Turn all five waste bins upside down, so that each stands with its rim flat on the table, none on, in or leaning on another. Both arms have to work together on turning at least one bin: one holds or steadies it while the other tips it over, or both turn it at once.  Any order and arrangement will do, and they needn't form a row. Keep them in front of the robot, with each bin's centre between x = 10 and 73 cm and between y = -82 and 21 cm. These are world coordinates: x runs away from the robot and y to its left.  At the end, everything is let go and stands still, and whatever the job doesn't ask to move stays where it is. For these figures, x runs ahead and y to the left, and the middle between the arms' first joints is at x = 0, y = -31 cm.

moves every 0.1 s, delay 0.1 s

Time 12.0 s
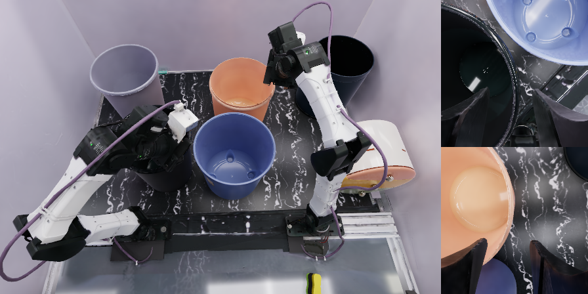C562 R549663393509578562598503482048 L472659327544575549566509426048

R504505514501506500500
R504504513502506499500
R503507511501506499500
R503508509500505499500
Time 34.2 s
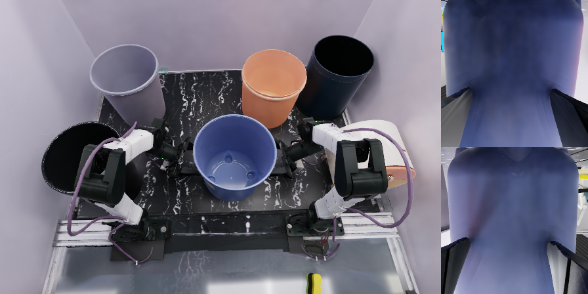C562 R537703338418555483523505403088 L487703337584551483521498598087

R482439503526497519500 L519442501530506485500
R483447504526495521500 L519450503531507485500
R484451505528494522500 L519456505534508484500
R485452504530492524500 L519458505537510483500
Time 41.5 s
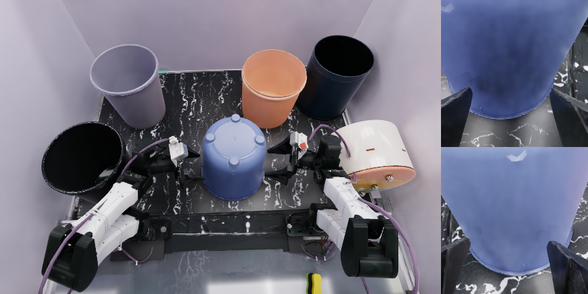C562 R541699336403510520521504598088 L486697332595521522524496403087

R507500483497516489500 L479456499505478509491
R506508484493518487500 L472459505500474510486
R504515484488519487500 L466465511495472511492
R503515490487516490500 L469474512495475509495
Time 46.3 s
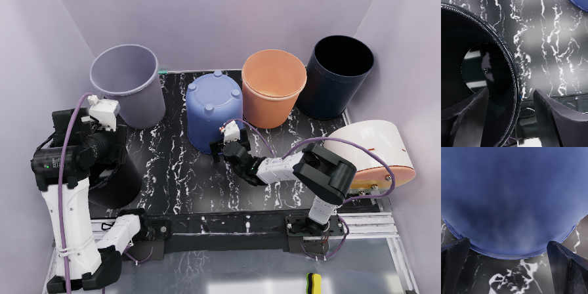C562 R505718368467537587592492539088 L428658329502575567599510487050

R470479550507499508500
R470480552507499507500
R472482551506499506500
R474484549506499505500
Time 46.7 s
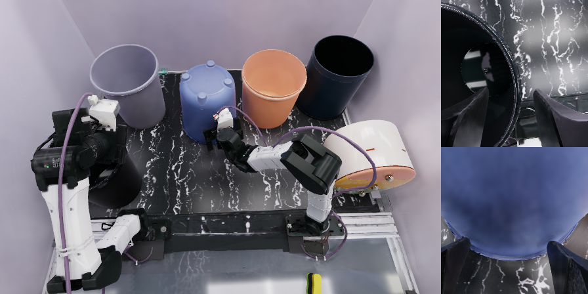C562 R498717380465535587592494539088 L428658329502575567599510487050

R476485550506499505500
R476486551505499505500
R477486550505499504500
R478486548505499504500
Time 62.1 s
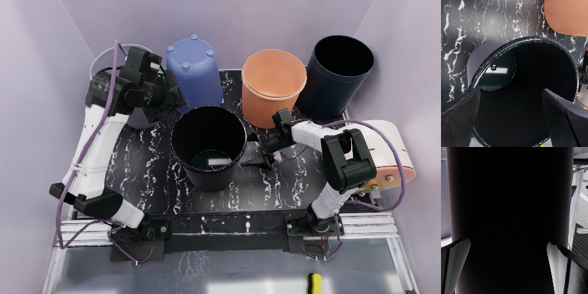C562 R518706347416551481522500403088 L469649357521579558588459524072

L472519501481487479500
L480522498480489477507
L485523497480489476505
L489525496480490476507
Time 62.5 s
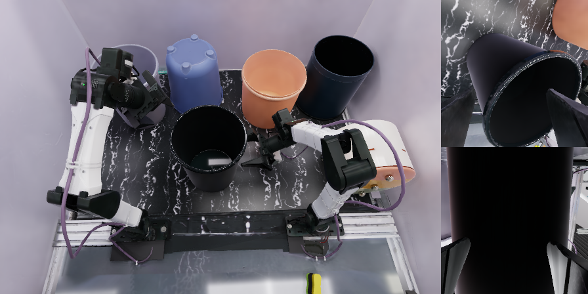C562 R518706347417552481522500403088 L456655358524584549575453545080

L492525496480490475500
L496526495480490475500
L498527495480490475500
L503528495479491475500
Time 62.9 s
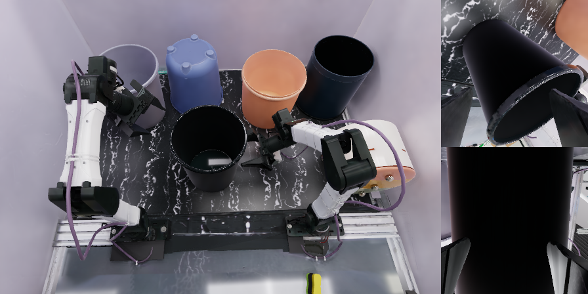C562 R518706347417552481522500403088 L450664356533587536559451564086

L505529496479491474500
L509531497478492474500
L511534498477492474500
L514534499477493474500
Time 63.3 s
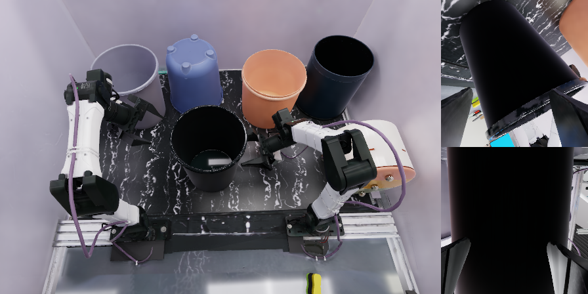C562 R518705347417552481522501403088 L449674353545586522544457578086

L516533498478493474500
L519532497477493474500
L521532495477493474500
L524532495476493475500
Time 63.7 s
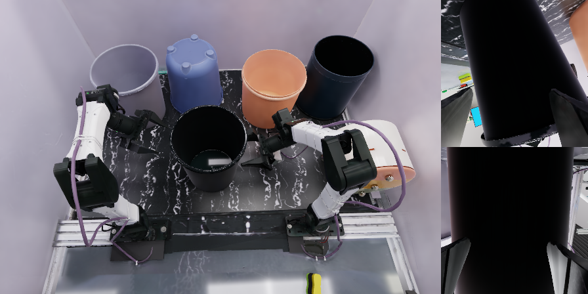C562 R518705347417552481522501403088 L452686351559581506534469589086

L525531494477493475500
L520520497482493480500
L520515498484494481500
L518511499486494483500
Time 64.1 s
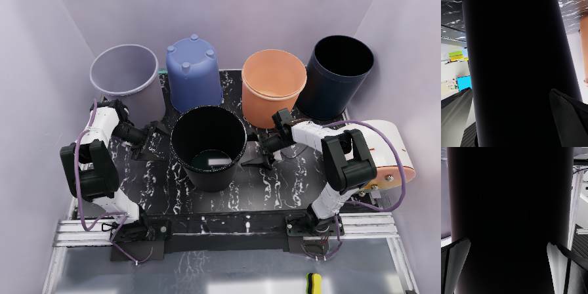C562 R518705347417552481522501403088 L456697348570571494526482595086

L519512497486494483500
L518512496485494484500
L514506498488494486500
L512503500490494487500
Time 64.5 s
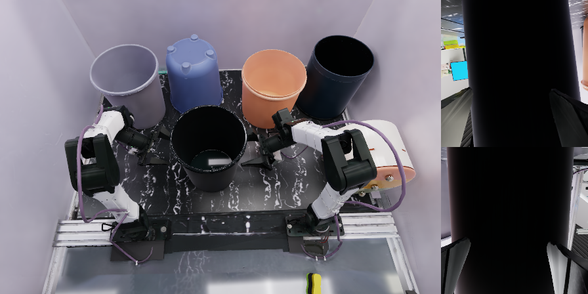C562 R518705347417552481522501403088 L460703346576565489524488596086

L511502500490494487500
L512503499489494487500
L512503498488495488500
L512503498489495488500
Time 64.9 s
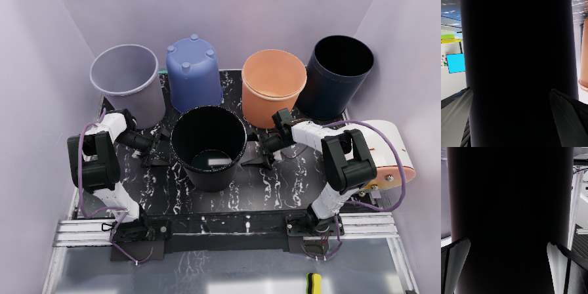C562 R518705347417552481522501403088 L461705346579561488522491597086

L511502499489495488500
L509500499490494489500
L508497500491495490500
L507495500492495491500
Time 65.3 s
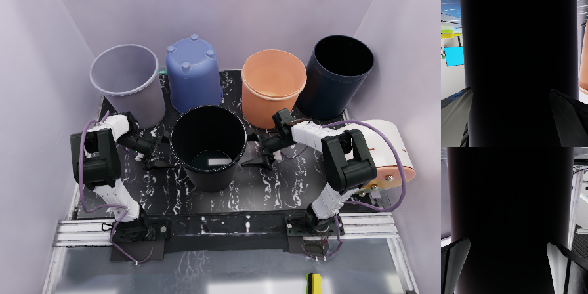C562 R518705347417552481522501403088 L462707345580558486521494598086

L506494501493495492500
L506494500493495492500
L506494500493495492500
L506495500493496492500
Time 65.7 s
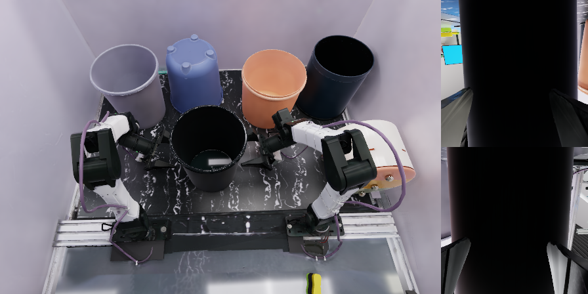C562 R518705347417552481522501403088 L463707346581556487520495598086

L504495500494497494500
L503495500496498496500
L501495499498499498500
L501496498
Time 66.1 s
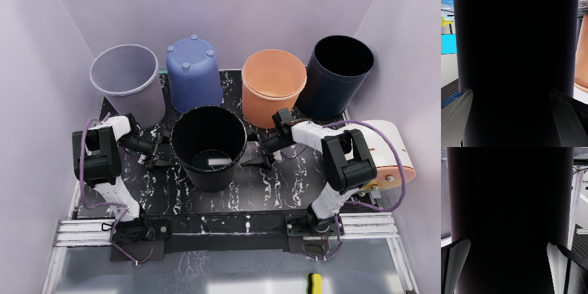C562 R518705347417552481522501403088 L464706346585551487517498599086

L500498498
hold
hold
hold
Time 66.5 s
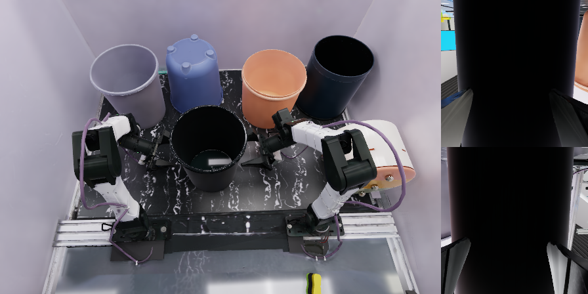C562 R518705347417552481522501403088 L464706346585550486516499599086

hold
R495500500 L503500500
R490500500 L507500499
R488500500 L510500499
R488499502 L510500501
R490499502501501501500 L509498504504499500500
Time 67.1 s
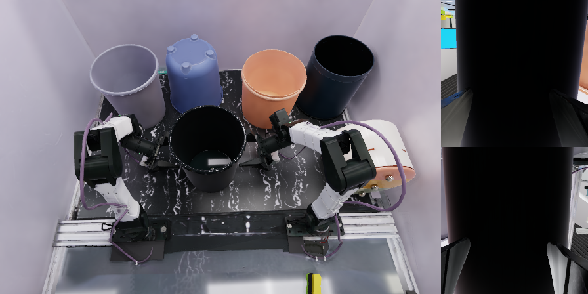C562 R516705346417551480523500403088 L466706344585550484517502598086

R489498501 L509497504504498499500
R488494497502498503500 L511494502503499496500
R487489495503497505500 L513490500503499494500
R484475494504495508500 L516478499503500491500
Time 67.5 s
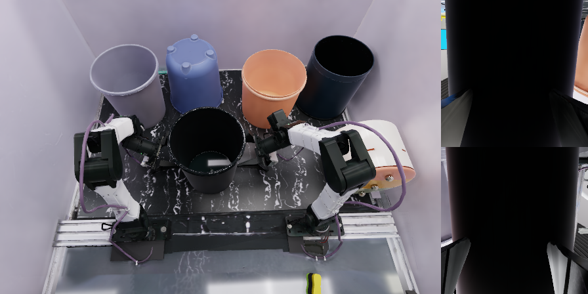C562 R515706346417551480522499403088 L467706345585551486515502599086

R481462491505493512500 L520467498503500488500
R481449492514493512500 L519452499511500487500
R481437493521493513500 L519440499518500486500
R481437494528493514500 L518439500525501485500
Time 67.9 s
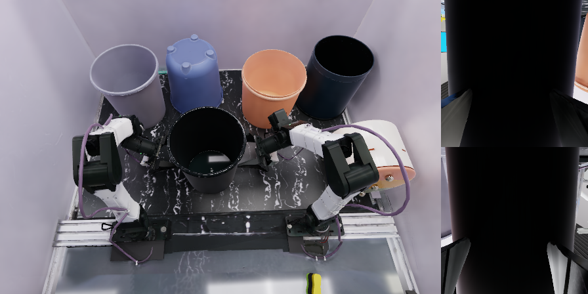C562 R515702345416552482522503403088 L467703344585552488515497599087

R481442495532492515500 L518443500528502483500
R481453496533491515500 L518450500528503481500
R482461497535491515500 L518455500529505479500
R482464496537490515500 L518457497531506478500
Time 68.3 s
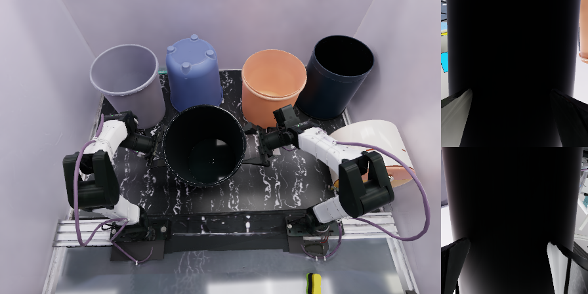C562 R515691344414550493522524406088 L468693344584554500516475595087

R482464495539489515500 L517457495533507477500
R482463494540487516500 L516458494535509478500
R482462494541487516500 L516458493536510478500
R482463493541486515500 L515460493537511479500
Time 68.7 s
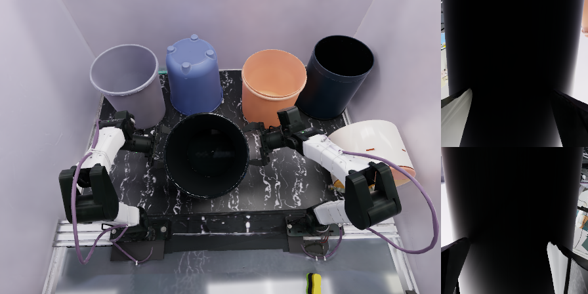C562 R515688344411546503522548415088 L468688343587548511516452586087

R483463492542485514500 L515462491538512480500
R483462491543485514500 L515462490539514481500
R484463489543484514500 L515463490540514483500
R485464488543484513500 L515465489540515484500
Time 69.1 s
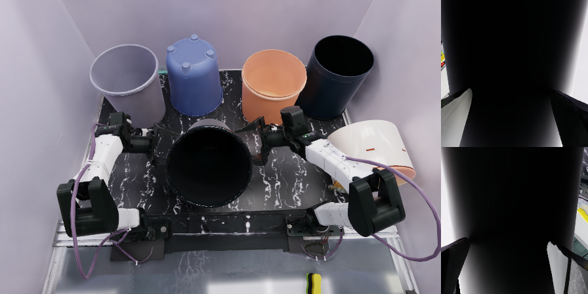C562 R515684344409539510523570432088 L469684342590539519516430570087

R485465486543483512500 L514467488540515486500
R485465485543483512500 L513467488541516487500
R485467484542482511500 L513469488541516489500
R486469482542482510500 L512472488541515491500
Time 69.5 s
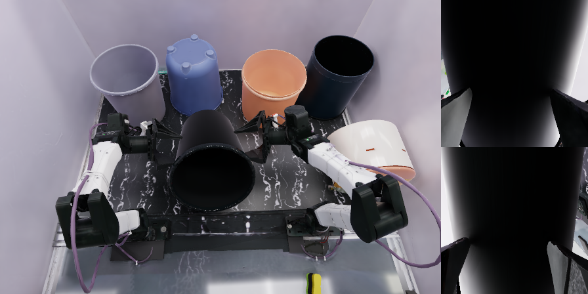C562 R516681345407532516522588457088 L470679340593530523516413547087

R486470481542482509500 L512473488541514492500
R487472479541481509500 L512475488542514494500
R487474478541481508500 L511476490542514495500
R487477477540481507500 L511477491543513497500
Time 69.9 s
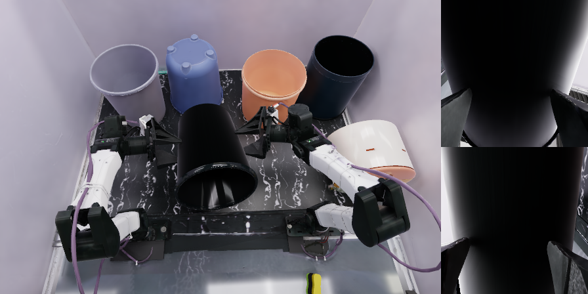C562 R516677345405524520521597487088 L470676337594522525517404520088

R488479476540481507500 L510479492543513498500
R488482475540481506500 L510481493543512499500
R488484476539481505500 L510481494544512500500
R488487477539481504500 L509482495544511501500
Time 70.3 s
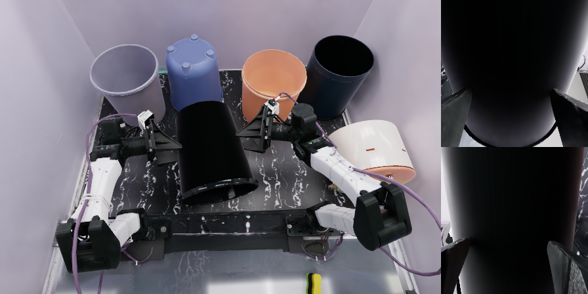C562 R516673345403516520519597517088 L471674335595517526520402491088

R488490478539482504500 L509483495543511502500
R488492479539482504500 L509483496544510502500
R489495480539483503500 L509485496543510503500
R488496482539484503500 L509486496543510503500
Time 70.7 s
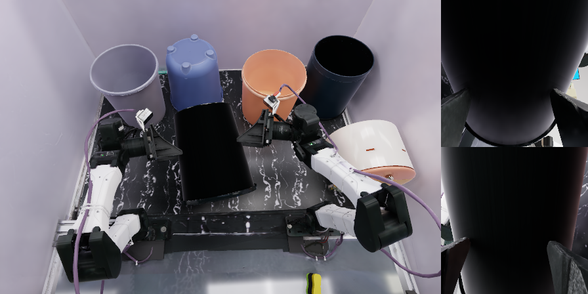C562 R516672343402509516516588545088 L471674334595513527523410463088

R488497483540485502500 L509485496543510504500
R488498484540486502500 L509486496543510504500
R488499485540486502500 L509487495543510505500
R488500487540487502500 L509489494543510505500
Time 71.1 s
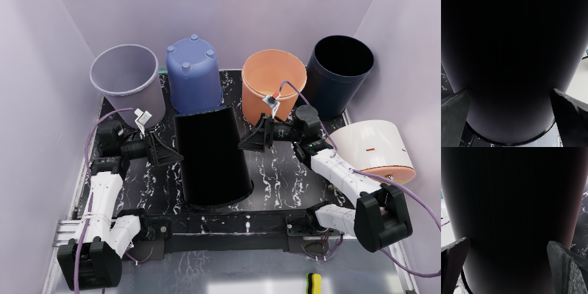C562 R516672341401506510511571569088 L472674334595512529528426439088

R488501488540488503500 L509490494543510505500
R488502489540489503500 L509492493543510505500
R488502489540490503500 L510493493543511505500
R489502490541490504500 L510493493544511505500
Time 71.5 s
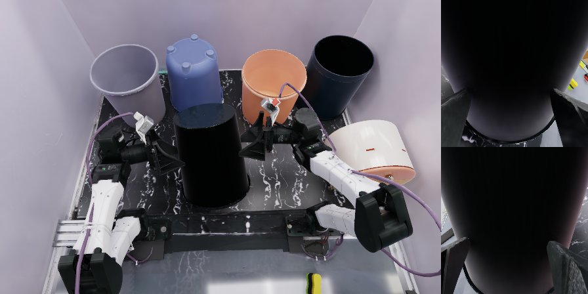C562 R516676340400504505506549587088 L472677333594512531532447421088

R489501490542491505500 L510493493545511505500
R489501490542492506500 L510493492546511504500
R489501490542493507500 L510494492546511504500
R489504492540493507500 L510498493543512503500
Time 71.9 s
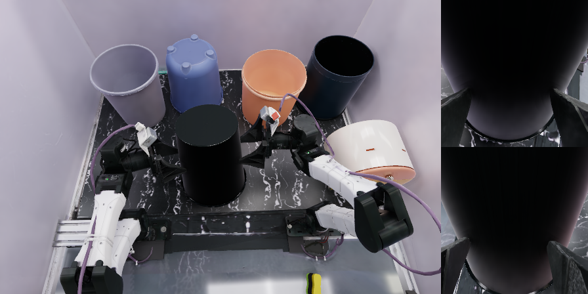C562 R516681339400504502503524597088 L472682332594511533535473410088

R489507493537493507500 L510501495541512503500
R489509496528494507500 L509503497532511502500
R489511497518494506500 L508504498524510500500
R490508498512495505500 L507500499519509499500
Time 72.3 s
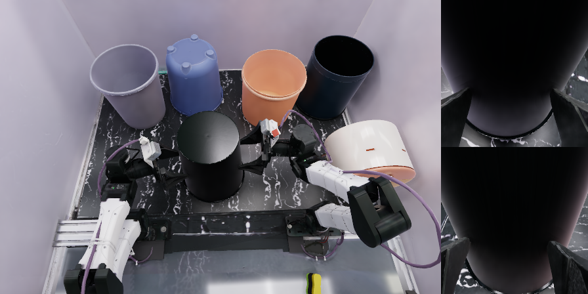C562 R516689339400502502502503600088 L472690331594509534535491407087

R490503499510495505500 L507497500517509499500
R491498498509496504500 L507493499515509499500
R492497498508496504500 L506492499513508499500
R494499498506496503500 L506494498511508499500
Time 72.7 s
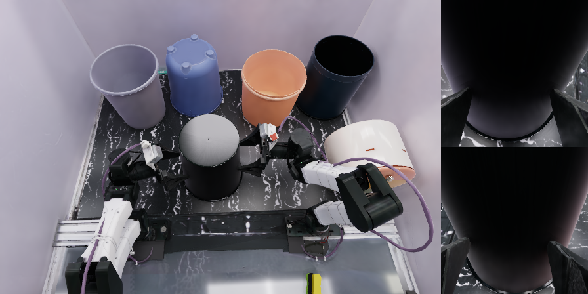C562 R516693340400501502502501600088 L472694333593508535536495407087

R495501499505497502500 L505496498510507499500
R496503499503497502500 L504498499508506499500
R497506499502498501500 L504500498507506499500
R498508500 L503501499505505500500
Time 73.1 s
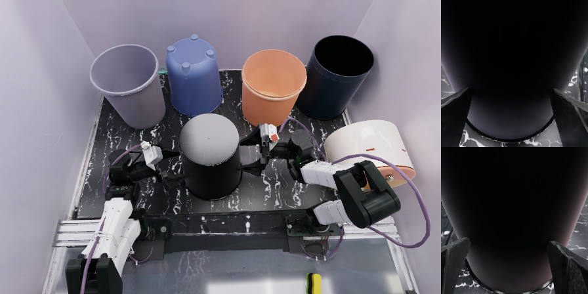C562 R516694341400499503503499600088 L472694334593507535535499406087

R498507500 L503501498504505500500
R497507499 L503501498504505500500
R497507498 L503500497503505499500
R498507498 L503500497503505499500
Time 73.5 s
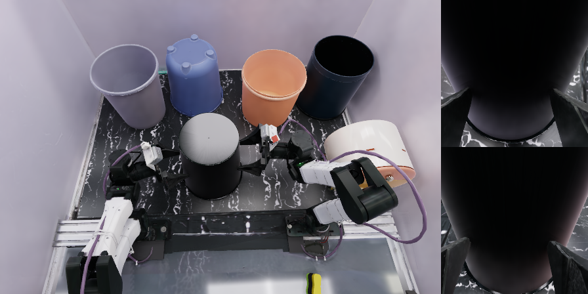C562 R516694341400498502502496600088 L472694334593506535535500406087

R498507498 L503500497503505499500
R498507498 L503500497502504500500
R498506498 L503500497502504500500
R498506498498498499500 L504500497502504500500
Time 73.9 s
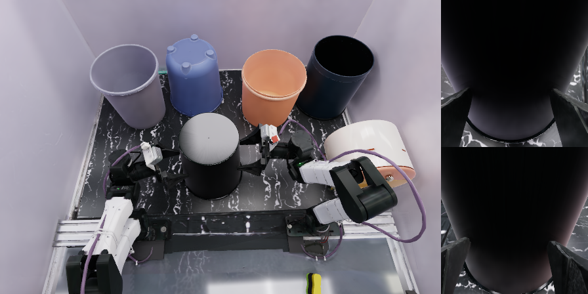C562 R516694341400498502502496600088 L472694334594506535535501406087

R498506498497499499500 L504500497502504499500
R498506498497499499500 L504500497502504499500
R498506498497499499500 L504500497502504500500
R498506497497498499500 L503500496501504500500
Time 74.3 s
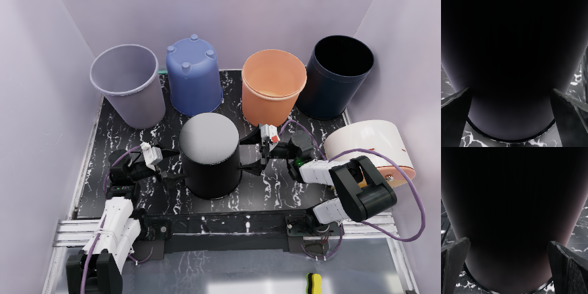C562 R516694341400498502502495600088 L472694334594506535535502406087

R498506497497498499500 L503500496501504500500
R498506497497498499500 L504500496501504500500
R498506497497499498500 L504499496500504499500
R498506497497499498500 L504499496500504499500
